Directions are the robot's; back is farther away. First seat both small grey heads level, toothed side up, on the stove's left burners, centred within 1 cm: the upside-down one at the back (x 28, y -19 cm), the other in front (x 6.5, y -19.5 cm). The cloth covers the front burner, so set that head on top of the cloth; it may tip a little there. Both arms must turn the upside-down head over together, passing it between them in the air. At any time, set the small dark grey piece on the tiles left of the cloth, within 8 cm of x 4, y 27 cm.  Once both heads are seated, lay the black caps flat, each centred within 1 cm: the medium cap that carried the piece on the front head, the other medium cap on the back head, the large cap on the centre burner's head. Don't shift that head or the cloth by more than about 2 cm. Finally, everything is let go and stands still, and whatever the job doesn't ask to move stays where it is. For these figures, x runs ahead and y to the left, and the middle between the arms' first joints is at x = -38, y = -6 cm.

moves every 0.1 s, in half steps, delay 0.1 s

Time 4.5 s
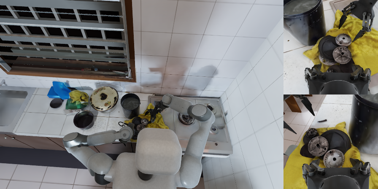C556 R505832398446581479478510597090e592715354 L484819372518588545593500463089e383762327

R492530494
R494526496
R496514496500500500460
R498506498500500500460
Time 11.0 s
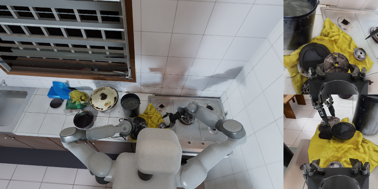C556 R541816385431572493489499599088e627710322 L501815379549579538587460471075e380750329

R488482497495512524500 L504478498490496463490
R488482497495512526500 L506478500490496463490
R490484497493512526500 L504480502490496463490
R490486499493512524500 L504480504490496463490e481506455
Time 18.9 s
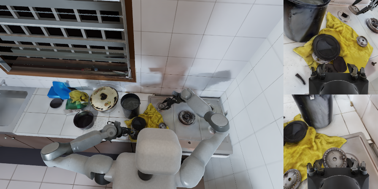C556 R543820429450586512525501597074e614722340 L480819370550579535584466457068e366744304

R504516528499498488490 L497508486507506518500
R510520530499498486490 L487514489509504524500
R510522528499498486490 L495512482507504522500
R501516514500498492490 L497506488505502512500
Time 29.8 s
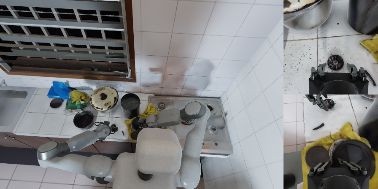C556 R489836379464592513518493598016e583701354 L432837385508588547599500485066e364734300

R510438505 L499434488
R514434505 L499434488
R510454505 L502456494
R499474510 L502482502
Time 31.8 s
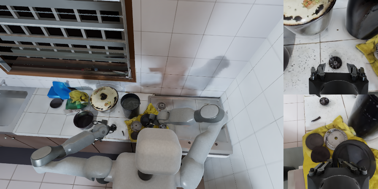C556 R510824382463592514518492598016e600690341 L432826382508587548599500485066e363731294

R577494512
R577496514
R577498514
R577498516
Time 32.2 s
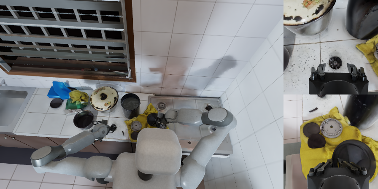C556 R524823384463592514518492598016e607688334 L432826382508587548599500485066e363731294

R577498516
R577498518e544510462
R579500516e544512462
R577500516
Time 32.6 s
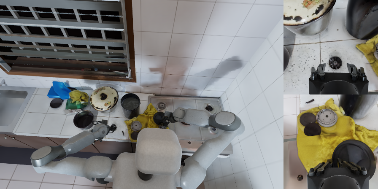C556 R539822386463592514517492598016e614688327 L432826382508587548599500484066e363731294

R579500516
R579500516
R579500516
R577500514
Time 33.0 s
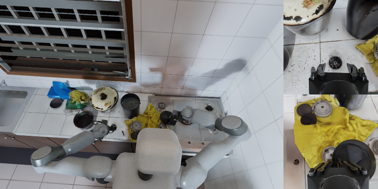C556 R553822388463592514518492598016e620690321 L432826382508587548599500484066e363731294

R577500516
R579500516e528518470
R579502514e527520472
R577500514
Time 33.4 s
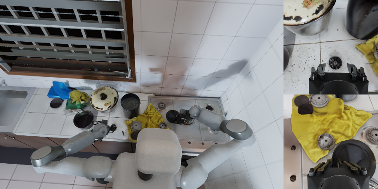C556 R568822391463592514518492598016e624692316 L432826382508587548599500485066e363731294

R577500514
R579500516
R579502514
R579502514
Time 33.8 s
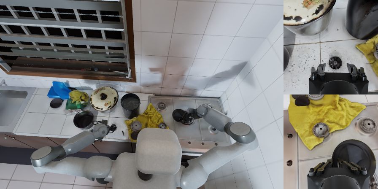C556 R582822393463592514518492598016e627694313 L432826382508587548599500484066e363731294

R579504514
R577518512
R573530508e512532503
R550546501e509536510
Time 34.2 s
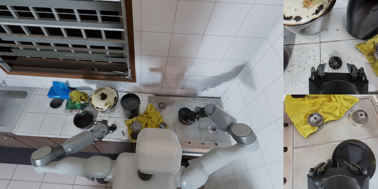C556 R596824396463592515518492598016e629697312 L432826382508587548599500484066e363731294

R524552499
R506550494
R502542494
R500524498498500500517
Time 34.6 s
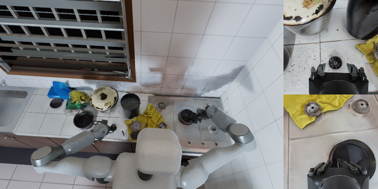C556 R599832396463592515519492598016e630702314 L432826382508587548599500484066e363731294

R502510498498500500518
R502504498498500500515
R502504496498500500505
R500504496
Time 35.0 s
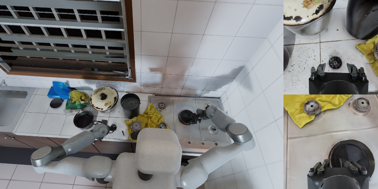C556 R599833396463592515519492598031e629703315 L432826382508587548599500484066e363731294

R500504496
R500504496
R500494496
R502484498
R498468500
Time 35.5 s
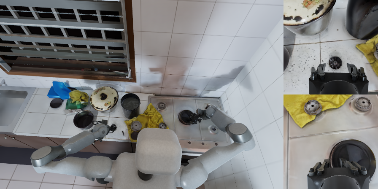C556 R599832396463592514519493598031e629702314 L432826382508587548599500484066e363731294

R496460500
R490452499
R486448499
R490466501
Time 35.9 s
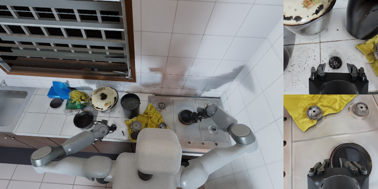C556 R597824395463592514519493598031e630699312 L432826382508587548599500484066e363731294

R496486502
hold
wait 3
R473498491
R445498485
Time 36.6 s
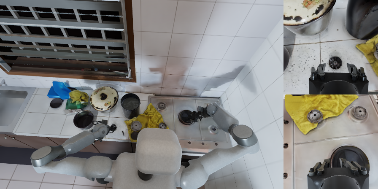C556 R596822395463592514520492598031e630697310 L432826382508587548599500484066e363731294

R427498480498500502500
R427498482
R427496482498500504500
R425494482
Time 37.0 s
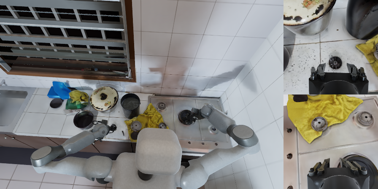C556 R582822391462592513521494598031e630696310 L432826382508587548599500484066e363731294

R427496482498500502520
R425496482498500502520e498502504
R427498482498500502531e498506506
R425500480498500504520
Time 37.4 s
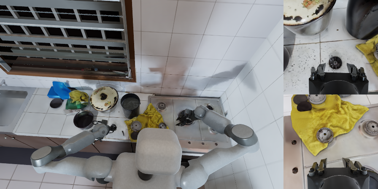C556 R568822388461591513522495597055e629695311 L432826382508587548599500484066e363731294

R427502478498500504529
R427502478498500504520
R427504476498500502518
R427506476498500502508
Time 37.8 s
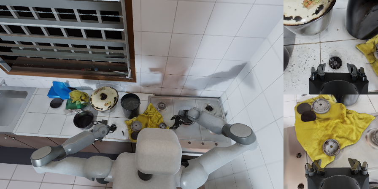C556 R555822385460591513524496597085e627696314 L432826382508587548599500484066e363731294

R425506476
R427506476496498502500
R426506474
R429508478498500502500e484510533
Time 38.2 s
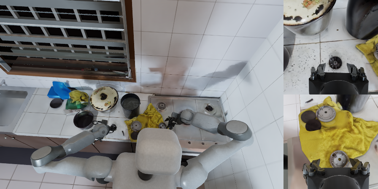C556 R541822381459590513524497597088e624696319 L432826382508587548599500484066e363731294

R427510476e482512533
R426510474496500504500
R426510474
R429512476
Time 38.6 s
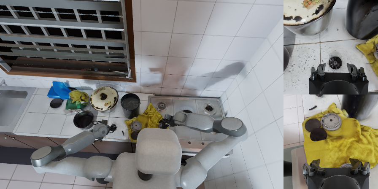C556 R528824378457589512526499597088e620698326 L432826382508587548599500484066e363731294

R426510474496498502500
R426510472
R455508482
R459508482498500502500
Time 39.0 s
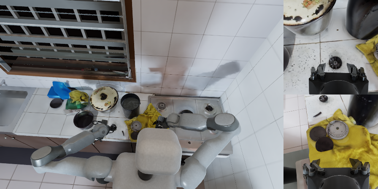C556 R517825374456589511525500597088e615699332 L432826382508587548599500484066e363731294

R457508486e466496530
R453508481e462492532
R473506487
R477504491
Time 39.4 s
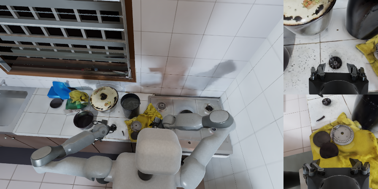C556 R509826372456589511526501597088e610699337 L432826382508587548599500484066e363731294

R475504491
R475504489
R479506489
R481504491498500502500
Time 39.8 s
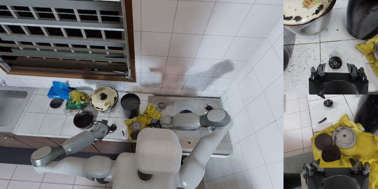C556 R505826371456589512526501597088e607699340 L432826382508587548599500484066e363731294

R483504491e481492513
R484504493e479490513
R486504495
R490500497
